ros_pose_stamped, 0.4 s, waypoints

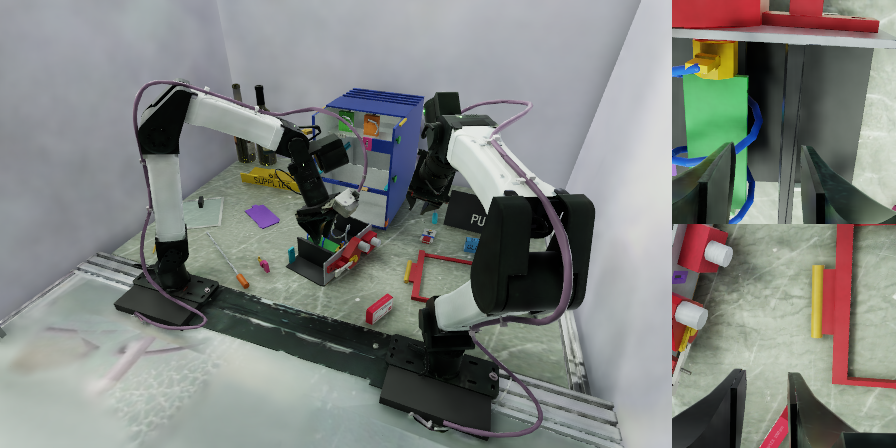R 229 -200 215, 61 21 -76, 5 -97 -22, 16. L 203 14 94, -11 -44 -89, -97 24 0, 29. Camera -447 -266 627, 77 29 -58, 35 -94 0
right_pose: {position: {x: 0.2294, y: -0.2000, z: 0.2153}, orientation: {x: -0.939, y: 0.010, z: -0.324, w: 0.115}}
right_gripper: {position: 0.0165}
left_pose: {position: {x: 0.2031, y: 0.0141, z: 0.0939}, orientation: {x: 0.598, y: -0.766, z: 0.144, w: 0.186}}
left_gripper: {position: 0.0295}

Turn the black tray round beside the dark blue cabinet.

right_gripper: {position: 0.0157}
left_pose: {position: {x: 0.1920, y: 0.0144, z: 0.0943}, orientation: {x: 0.583, y: -0.773, z: 0.145, w: 0.204}}
left_gripper: {position: 0.0297}
